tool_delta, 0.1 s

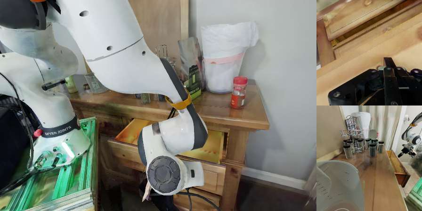R 25 536 426, 12 78 62, -69 -38 61, 0. Camera 352, -5 45 89, 99 10 0

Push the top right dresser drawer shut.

R452521553501504503500
